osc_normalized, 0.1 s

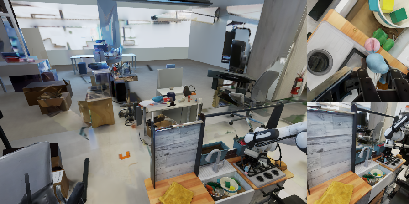R 626 -230 49, -13 23 -96, 77 64 5, 28. Camera 4 646 972, 89 -21 -41, -23 -97 0

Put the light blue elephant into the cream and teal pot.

[0.001, 0.000, -0.007, -0.003, 0.000, 0.002, 1.00]
